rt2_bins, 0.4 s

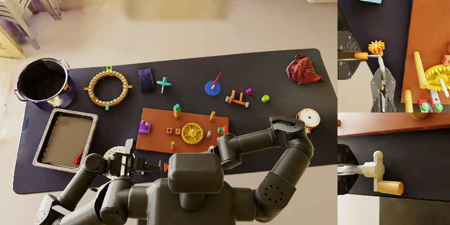R 202 -3 22, 0 54 -84, -100 -1 0, 15. L 173 130 99, -3 -63 -78, -8 -77 63, 12. Camera -47 52 1351, 39 2 -92, 1 -100 -2

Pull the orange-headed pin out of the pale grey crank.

0 128 128 128 128 128 128 255 189 189 129 164 96 69 255
